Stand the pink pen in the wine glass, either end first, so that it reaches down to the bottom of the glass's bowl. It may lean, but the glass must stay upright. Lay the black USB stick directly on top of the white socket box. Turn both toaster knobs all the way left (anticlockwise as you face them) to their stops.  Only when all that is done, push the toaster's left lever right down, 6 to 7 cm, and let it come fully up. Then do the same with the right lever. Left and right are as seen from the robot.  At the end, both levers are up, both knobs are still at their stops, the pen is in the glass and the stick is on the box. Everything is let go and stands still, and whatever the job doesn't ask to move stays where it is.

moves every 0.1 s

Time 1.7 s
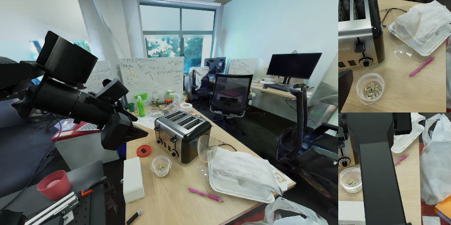C526 R480542315569561538550497414087

hold
R502503501498499500500
R505505501496497499500
R507506502493496498500
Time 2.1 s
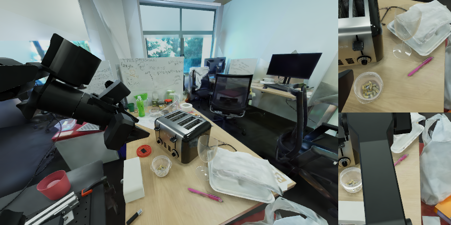C526 R481543315569562538552494415086

R508506503491494498500
R510508504490493498500
R513510504488492497500
R514513504486491497500
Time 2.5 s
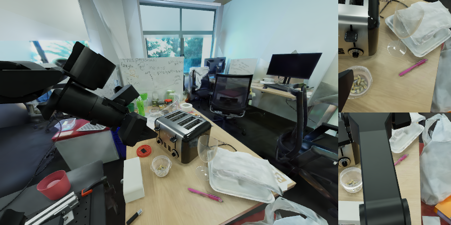C526 R486547317567565535560480423086

R515513505486489496500
R516516504484488496500
R517518505483487497500
R518519504482486497500
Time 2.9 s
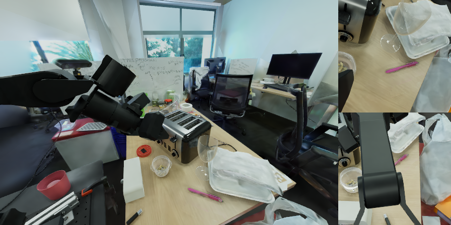C526 R492554319564570532571462441086

R519520504482485496500
R520523504481484496500
R520525504480483497500
R519526504480482497500
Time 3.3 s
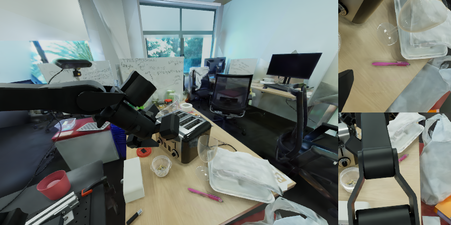C526 R500563320560575528580447471086

R519527503480481497500
R519529503480481498500
R518529503481481498500
R517530502481480499500
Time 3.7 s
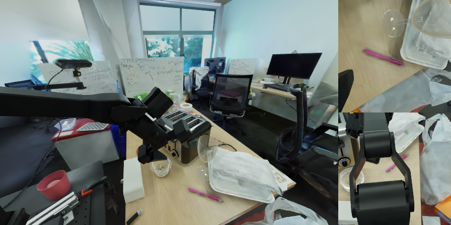C526 R507576322555581523581442509086

R516530501482480499500
R516531501482480499500
R514532501482480500500
R513531500483480500500
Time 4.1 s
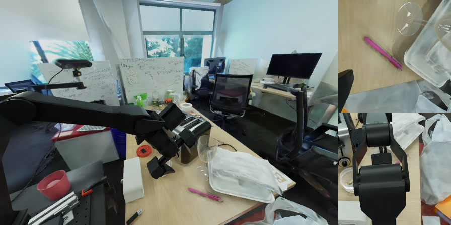C526 R512589322549585517573449545086

R512531499485480500500
R511530498486481501500
R510529498486482501500
R509527499487483501500
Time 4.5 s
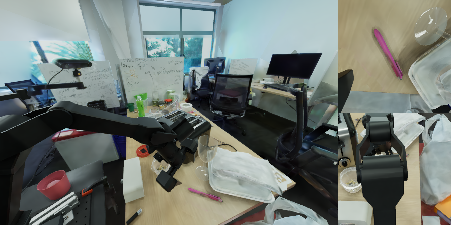C526 R516601321543589513559461571086

R506526499489484501500
R506523498490485501500
R505522498491486501500
R504518499492488501500
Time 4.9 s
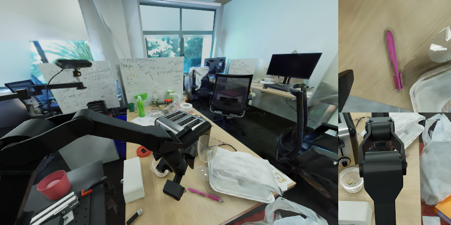C526 R517611320539591510543473586086

R503516499494490501500
R503512499495493501500
R502509499496495501500
R501505500498497500500
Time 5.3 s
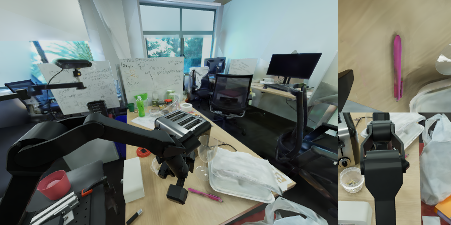C526 R518615320537593508535478591086

hold
hold
hold
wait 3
R501505501500500500494
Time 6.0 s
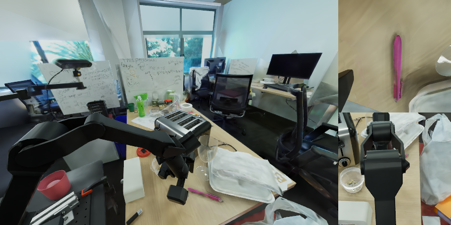C526 R518616320537592508534479591084

R502510501501500500494
R503513501501500500488
R503511501501500499488
R503510500500500500488
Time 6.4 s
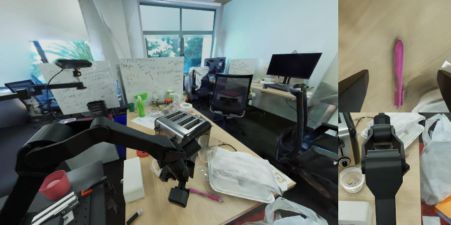C526 R519620320538592508534478591062

R501510501500500500488
R502508501500500500488
R502505501500500499488
R502504501500500499488
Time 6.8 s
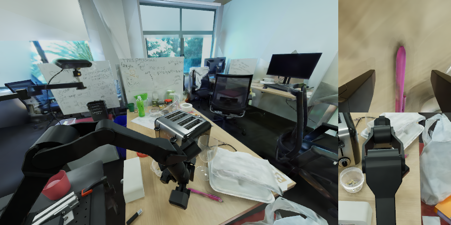C526 R520623320538592508534478591037

R502504500500500500488
R501505501
R501505501501500500494
R501505501501500500494
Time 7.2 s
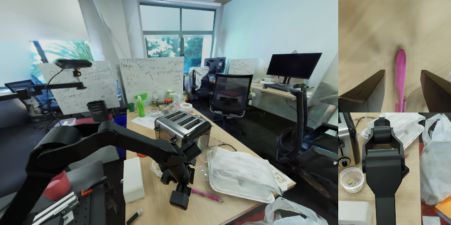C526 R520625320538592509534477591029

R501505501
R501503501
R502503500
R502503501
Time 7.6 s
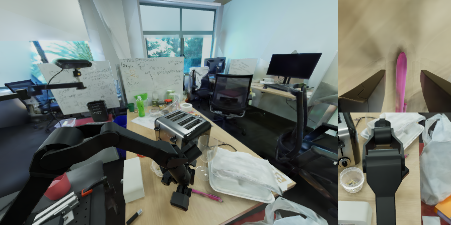C526 R520626321538592509534477591030

R501505500
R501503500
R501503501
R501504501
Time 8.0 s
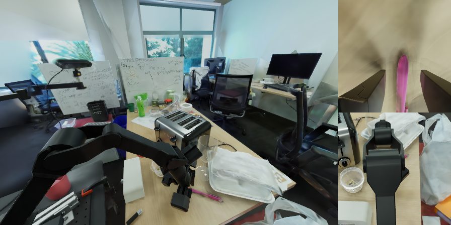C526 R521628321538592509535477591030

R501503501
R502502500
R501503501
R501503500
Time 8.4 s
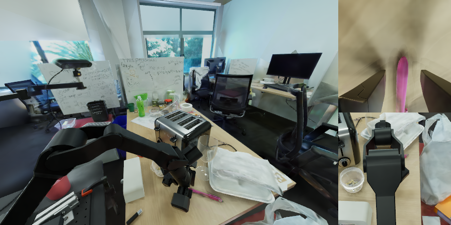C526 R521628321538592509534477591030

hold
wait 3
R500501500500501500494
R500501500500501500494
R499502500500500500488
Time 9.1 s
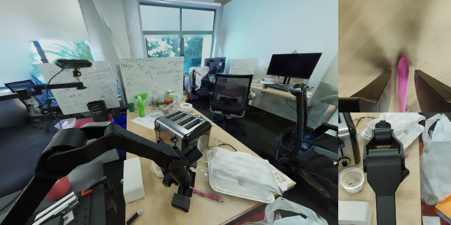C526 R522629321539592509535477591020

R500500501500500500490
R499501499499500501494
R500499501500500500496
R499493501500500500494
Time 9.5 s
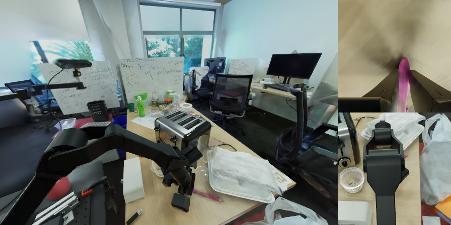C526 R521629321538592508535477591007

R499487499500500500495
R500484500500500500495
R501484499500500499495
R500488498500500499495
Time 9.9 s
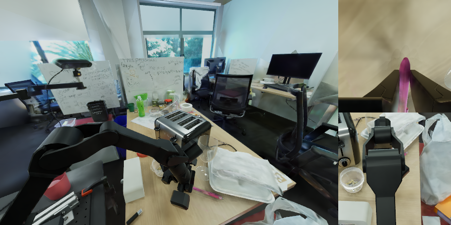C526 R521624321538592509535477591007

R498491496500500500504
R496495495
R496496493500501500500
R497497494
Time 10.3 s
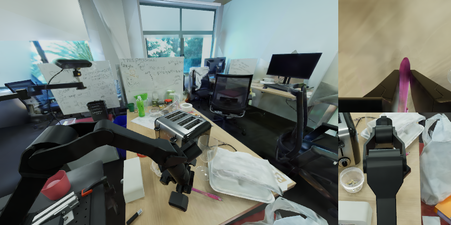C526 R519623318537592508535478591007

R497498495
R497497496500501499500
R497498495
R498497496
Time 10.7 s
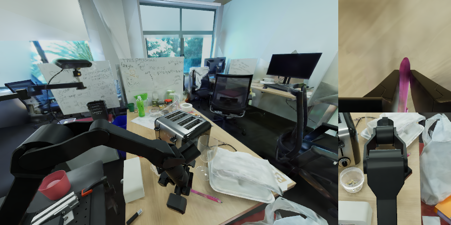C526 R518622317538592508536477590007

R498497496
R498497496500501500500
R498497497
R498498497
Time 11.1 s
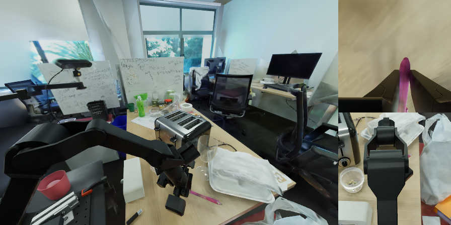C526 R517622316538592508537477590007

R498497496
R498498495500501500500
R499498497
R499498497
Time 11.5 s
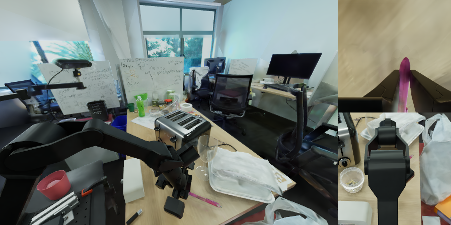C526 R516622314538592507538477590007

R498497497
R499497498
R500497499
R501497500
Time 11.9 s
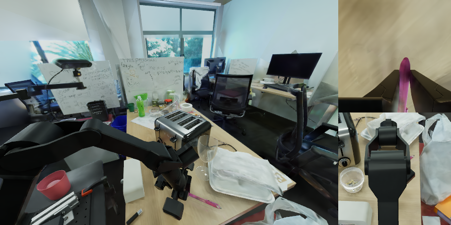C526 R515621313538592507538477590007

R501497500
hold
R501498501
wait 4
R500499500500501499500
R501498500501503499500
R503496502503505499500
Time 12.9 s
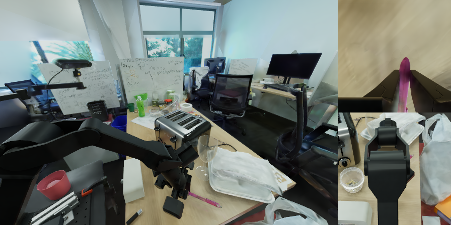C526 R516620314539592508539476589007

R505493503505507498500
R506490505507509497500
R507488504508510497500
R508485505510512496500
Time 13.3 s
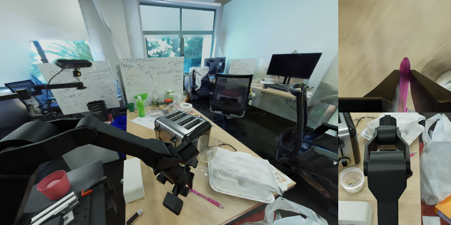C526 R518616315544589510549467580007

R509482506512514495500
R509481507514515495500
R509480508515516496500
R510477508517517496500
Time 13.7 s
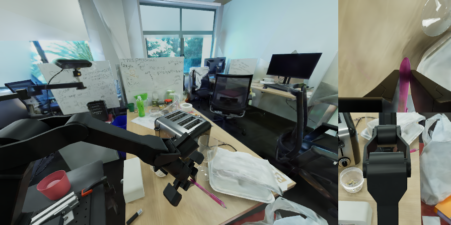C526 R523609318552584516562450560007

R511475508518517496500
R510474508520517496500
R510472508521518496500
R509470508522518496500
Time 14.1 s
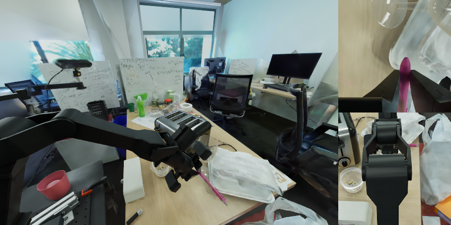C526 R527598321562575523570434527007

R509469508523517497500
R508468508524516497500
R508467507525516498500
R506467507526516498500
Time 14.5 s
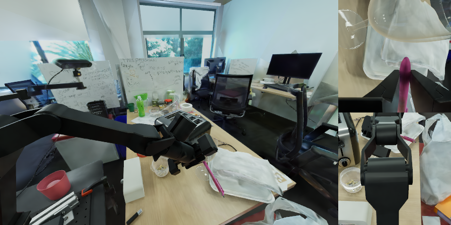C526 R531585324571564530569429487007

R505466507526515499500
R504465507526513499500
R503466507526512499500
R503466505526511500500
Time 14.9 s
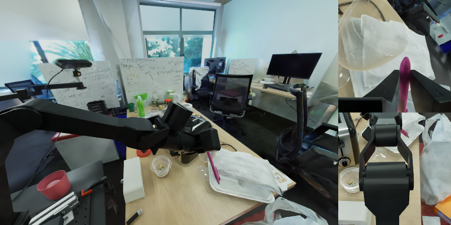C526 R533571326578551536562439450007

R502467504526510500500
R501467505525509500500
R499468505524507501500
R498470504523506501500
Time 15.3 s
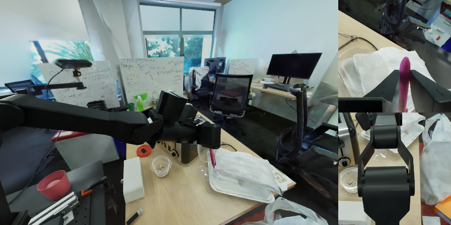C526 R534559328583538541554461426007

R498472503522505501500
R498473503520505501500
R498477502518504501500
R498478502517503501500
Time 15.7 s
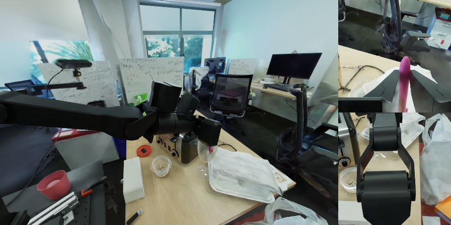C526 R533550329586529543549481415007

R497481501515502501500
R497485501512501501500
R498487500509501500500
R499491500507501500500
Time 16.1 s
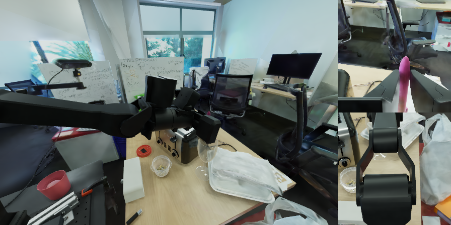C526 R533543329586522545547498412007

R499495500504501500500
hold
hold
hold
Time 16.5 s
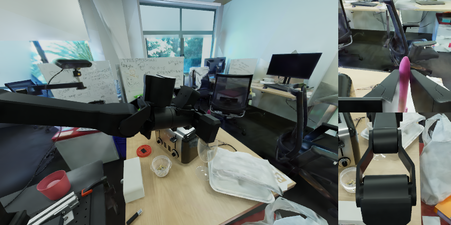C526 R532542329587521545546500411007

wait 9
R503501506500499500500
R507503510
R508503512501498500500
R508504512
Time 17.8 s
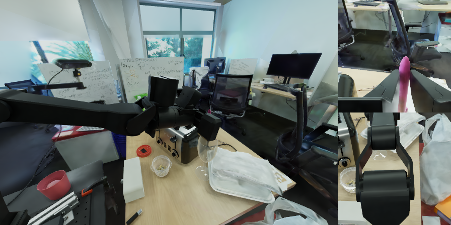C526 R534543333586521547548500412007

R508505513500498500500
R508504513
R505502508
R503503503
